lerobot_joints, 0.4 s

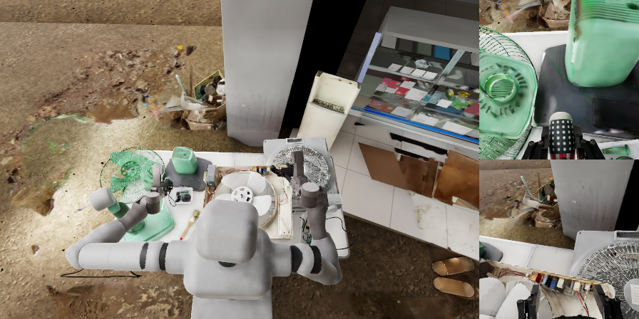R joints -3 33 8 -131 57 65 -12, 455 -221 272, 79 33 -52, 29 -94 -16, 70. L joints -7 74 42 -110 -82 14 32, 451 364 76, 72 0 -69, -2 -100 -2, 32. Camera -157 -31 1347, 51 0 -86, 2 -100 1
{"right_j1.pos": -3.1, "right_j2.pos": 33.4, "right_j3.pos": 8.0, "right_j4.pos": -131.4, "right_j5.pos": 56.8, "right_j6.pos": 64.6, "right_j7.pos": -12.4, "right_grip.pos": 100, "left_j1.pos": -7.4, "left_j2.pos": 73.5, "left_j3.pos": 42.1, "left_j4.pos": -110.4, "left_j5.pos": -81.6, "left_j6.pos": 14.5, "left_j7.pos": 31.5, "left_grip.pos": 45}

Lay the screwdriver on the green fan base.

{"right_j1.pos": -1.9, "right_j2.pos": 36.5, "right_j3.pos": 5.4, "right_j4.pos": -131.3, "right_j5.pos": 64.0, "right_j6.pos": 63.7, "right_j7.pos": -18.9, "right_grip.pos": 100, "left_j1.pos": 1.0, "left_j2.pos": 86.1, "left_j3.pos": 43.5, "left_j4.pos": -121.4, "left_j5.pos": -85.3, "left_j6.pos": 2.6, "left_j7.pos": 40.7, "left_grip.pos": 22}
